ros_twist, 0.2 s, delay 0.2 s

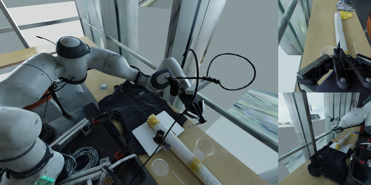R 668 -271 271, 2 -81 -58, -100 -2 0, 9. Camera 210 -383 804, 43 58 -69, 81 -59 0

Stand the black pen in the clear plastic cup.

twist: {linear: {x: 0.001, y: -0.105, z: -0.003}, angular: {x: -0.17, y: 0.00, z: 0.03}}
gripper: {position: 0.000}
